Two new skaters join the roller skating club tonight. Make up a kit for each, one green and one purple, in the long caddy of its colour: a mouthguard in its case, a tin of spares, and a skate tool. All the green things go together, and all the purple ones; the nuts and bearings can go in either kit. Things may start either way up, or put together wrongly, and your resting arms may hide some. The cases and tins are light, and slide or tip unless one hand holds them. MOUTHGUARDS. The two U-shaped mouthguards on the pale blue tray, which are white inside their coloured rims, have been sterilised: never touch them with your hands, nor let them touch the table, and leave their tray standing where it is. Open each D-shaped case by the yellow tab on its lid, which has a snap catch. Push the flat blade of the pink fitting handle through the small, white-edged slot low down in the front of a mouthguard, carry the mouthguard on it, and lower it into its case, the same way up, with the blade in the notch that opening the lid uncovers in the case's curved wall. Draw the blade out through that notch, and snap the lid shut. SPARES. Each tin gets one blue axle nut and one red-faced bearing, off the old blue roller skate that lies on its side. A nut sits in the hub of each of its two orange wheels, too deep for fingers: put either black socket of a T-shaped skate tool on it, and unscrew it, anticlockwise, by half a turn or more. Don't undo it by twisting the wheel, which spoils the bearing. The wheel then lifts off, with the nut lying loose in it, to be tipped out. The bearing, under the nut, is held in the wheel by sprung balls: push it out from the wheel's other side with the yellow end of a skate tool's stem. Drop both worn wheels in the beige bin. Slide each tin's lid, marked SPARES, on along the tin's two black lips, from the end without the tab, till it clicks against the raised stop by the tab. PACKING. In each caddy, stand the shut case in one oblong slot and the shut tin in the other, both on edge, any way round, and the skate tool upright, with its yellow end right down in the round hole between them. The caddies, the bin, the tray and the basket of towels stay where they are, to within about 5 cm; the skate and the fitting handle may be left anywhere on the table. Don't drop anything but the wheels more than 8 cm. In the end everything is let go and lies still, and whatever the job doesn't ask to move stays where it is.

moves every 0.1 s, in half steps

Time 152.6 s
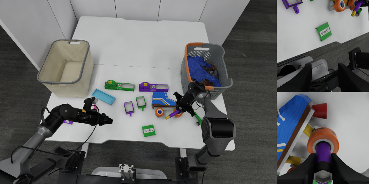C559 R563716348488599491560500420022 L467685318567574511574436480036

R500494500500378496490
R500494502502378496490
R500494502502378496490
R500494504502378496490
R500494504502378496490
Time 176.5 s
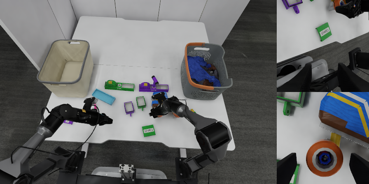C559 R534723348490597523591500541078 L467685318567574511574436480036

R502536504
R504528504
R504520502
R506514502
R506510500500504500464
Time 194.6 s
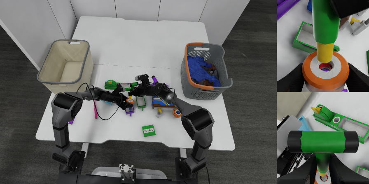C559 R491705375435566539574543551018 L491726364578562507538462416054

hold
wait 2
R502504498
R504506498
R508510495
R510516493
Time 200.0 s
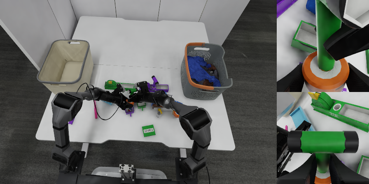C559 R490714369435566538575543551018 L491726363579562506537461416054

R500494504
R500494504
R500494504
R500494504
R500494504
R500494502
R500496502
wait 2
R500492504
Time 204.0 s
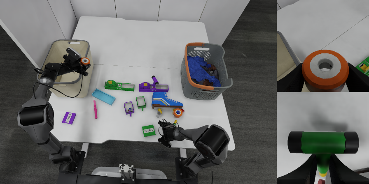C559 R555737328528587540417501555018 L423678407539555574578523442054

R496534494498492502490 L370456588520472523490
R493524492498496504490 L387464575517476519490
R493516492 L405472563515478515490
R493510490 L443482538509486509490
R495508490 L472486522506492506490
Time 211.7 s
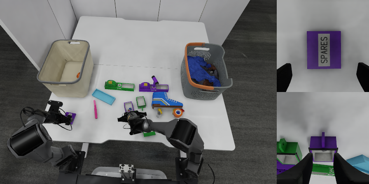C559 R491728346487582556403501476030 L392728337506594533599500483090

R496562524 L505550508
R498564520 L509564509
R499552514 L508560505
R499544510 L504546504
R498530506 L502532500500500500500
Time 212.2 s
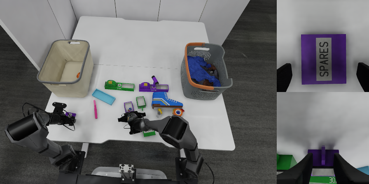C559 R490737349486581556403500476030 L393738339506594533599500483090

R498520504 L502524498
R500512502 L504516494
R500510502 L503508492
R500510502 L503506492
R500508502 L503506492
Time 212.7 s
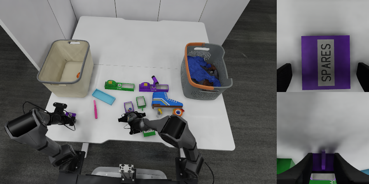C559 R490739349486582556403500476030 L393740340506594534599500483090

R500506502 L503504492
L503504492
L503504492
L502502496
hold
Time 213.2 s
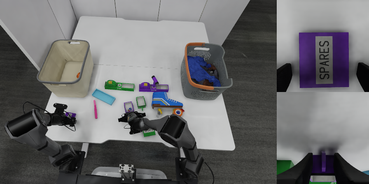C559 R490739350486582555403500476030 L393740339506594533599500483090

hold
R500500500500500500470 L500500500500500500463
R500500500500500500470 L500500500500500500463
R500500500500500500485 L500500500500500500477
L500500500500500500490
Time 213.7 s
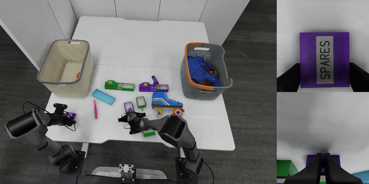C559 R490739350486582555403500476005 L393740339506594533599500483064

L500500500500500500490
L500500500500500500490
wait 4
R500486498 L498476500
R500472498 L498454500
R498440498499512514496 L498458500
R494406500500526528496 L496472504
R492396503492554549496 L496486506
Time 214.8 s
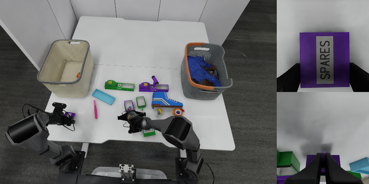C559 R489731349483582555402490484005 L394736338506595532599499483064

R494402502483574563496 L495488508
R494424498471590570496 L517476509506510502490
R496440498465594573496 L539464507506520502490
R498452498459596571496 L577446504504540504490
R498458498457596569496 L606436498502556504490
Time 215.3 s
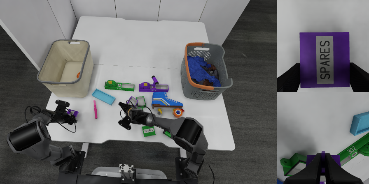C559 R487719349479583552420454540005 L399731339508594534596502474064

R496464498455596568496 L622430493501570510490
R494468496453596566496 L624426493501574514490
R494470496451596564496 L614424497501574518490
R494472494449596564496 L608426498504572520490
R494474494447598562496 L602430496504568524490
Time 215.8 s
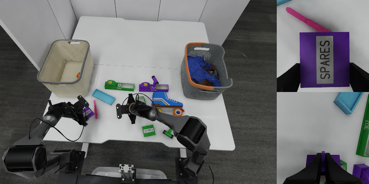C559 R487715349474588539497459591005 L427716338517595527564510424064

R492474495446598560496 L600432498506564526490
R492476497444596556496 L596432499508560527490
R492476497442596557496 L596432501510556529490
R490478497440596555496 L580440502512544525490
R490482495436596553496 L566452503510534523490
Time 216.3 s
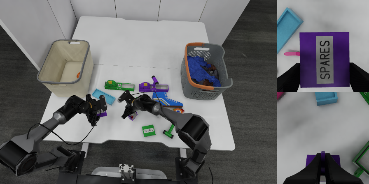C559 R486713349464590526566505575005 L447702337511596527525524406064

R490482495434594551496 L536474503505518516490
R490486495433592547496 L516488503503508508490
R490488495429592545496 L502496504
R488490495427592544496 L502498504
R488492495425590542496 L502498504
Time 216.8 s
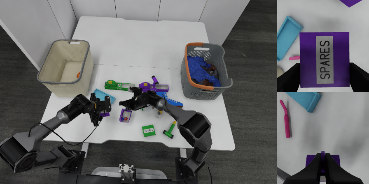C559 R485712349450586513587549506005 L450700337508596528518526405064

R489494493423588542496 L502498504
R489496493421588540496 L500498504
R491500491417586538496
R491502489415584537496
R491502489413582537496
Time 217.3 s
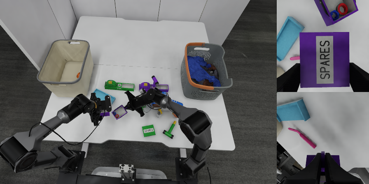C559 R484711349437577507557552436005 L450700338508596528518526405064

R491500489424570532496
R491498489436556527496
R493498490459534517496
R495498490477516510496
R497498490488506505496
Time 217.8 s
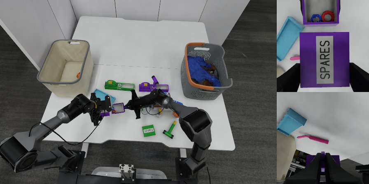C559 R483712349429570506521529406005 L450700338508596528518526405064

R497498490492502503496
R497498490494500502496
R497496490494500502496
R497498490
R498498494
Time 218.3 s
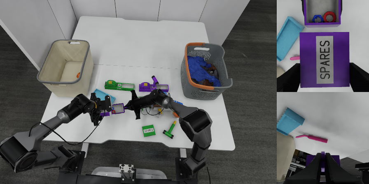C559 R483712348428569504520527406005 L450700338508596528518526405064

R498498496
hold
hold
L508502503500498498490
L517504507500498496490
L525504508
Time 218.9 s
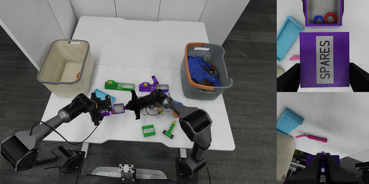C559 R483712348428569504520526406005 L451701338507596527519526405064

L533504510
L527500508
L516498505
L508498503
L508498503
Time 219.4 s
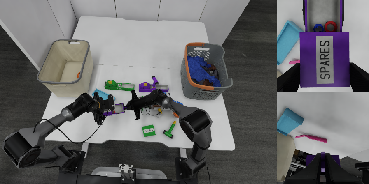C559 R483712348428569504520526406005 L453701339508596527520525405064

L506504506
L504508506
L500512504
L498516502
L496518496
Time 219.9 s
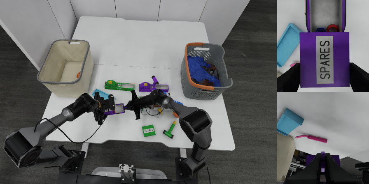C559 R483712348428569504520526405005 L455702340509595529519527406064

L498518494
L496516496
R498496500 L492514501
R498496500 L490512503
R498496500 L492512505
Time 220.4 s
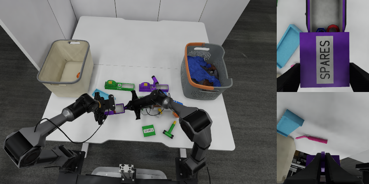C559 R483712348428570505519526405005 L455702340510595529519527406064

R498496500 L494514500
R498496500 L498514496
R498496498 L502516498498500500490
R498496498 L506518498498500498490
R498496498 L508518499500500494490
R498496498 L512520499499500492490
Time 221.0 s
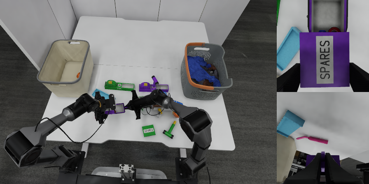C559 R483712349428570505519526405005 L456702341512594531520528406064

R498496498 L508520497
L502518494
L498518494
L495518492
L495518492
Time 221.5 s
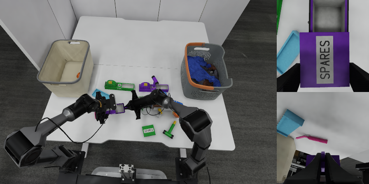C559 R483712349428570504520526405005 L457702342515594532520528406064

L495518492
L495516492
L494512494
R498496500 L494510494
R498496500 L496510494
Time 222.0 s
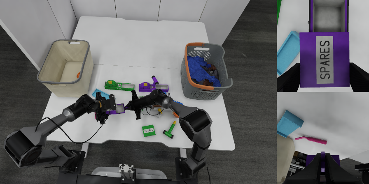C559 R483713348429570504520526405005 L458703341515594531521528406064

R498496500 L491504493496502506490
R498496500 L489500491495500508490
R498496500 L485490487495500510490
L481482483495500512490
L471482482495500512490
R502500504 L461484483497500510490
R504502506 L459486485499500508490
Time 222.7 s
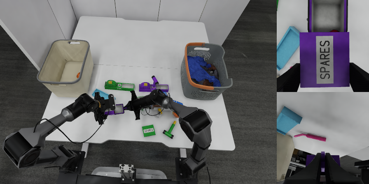C559 R482712347427569503520525405005 L455701340512595529521526406064

R505504508 L459490487498500506490
R506506506 L469494488498500506490
R504508504 L477496488
R504508502 L483498489
R504506502 L483498489
R504506502 L485498489
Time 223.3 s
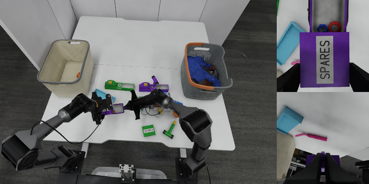C559 R482711348428569504520526405005 L452700339511595529521527406064

R504506502 L485496489
R502504500 L489496493
R502506500 L498492500
R502508500 L507488508506500496490
R502508500 L509490507506500496490
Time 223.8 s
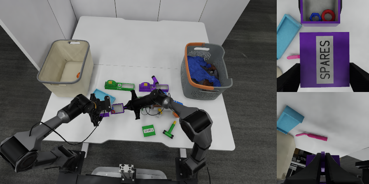C559 R482711348427569504520526405005 L449701337507596526519525405064

R502506500 L507492508
R502506500 L507494508
R502506500 L504496506
R502506500 L504496504
R502506500 L502498502
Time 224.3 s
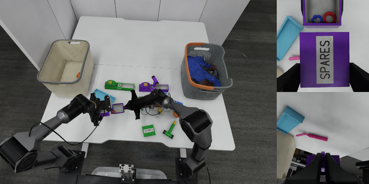C559 R482711348428569504520526405005 L450701338508596528520526405064

R502504500 L502498502
R502504500
R502504500
R502504500
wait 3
L508496501
L514492505500504502490
L523496506
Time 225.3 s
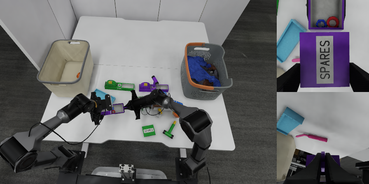C559 R483711348428569504520526405005 L452699339510595530520528406064

L526506504
L516512499494500504490
L508512497494500504490
L500510496
L498510496
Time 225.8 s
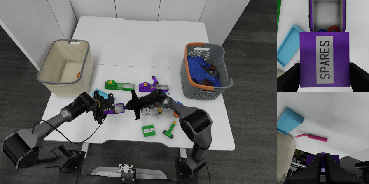C559 R483711348428569504520526405005 L455698340510595530519528406064

L498510494
L498510494
L498510494
L498506496
L500504498
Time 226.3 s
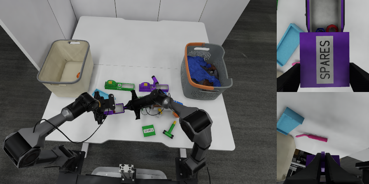C559 R483711348428569504520526405005 L455700339509595529518527405064

hold
L498504500
L496506500
L496512502
L494516504
L494516502
L498514498
L500512498
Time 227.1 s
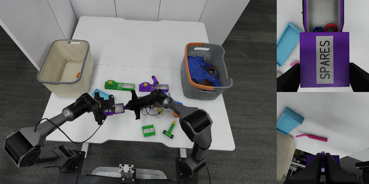C559 R483711348428569504520526405005 L454702339508596528518526405064

L500510498
L498508500
L498506504
L496504506
L497504508
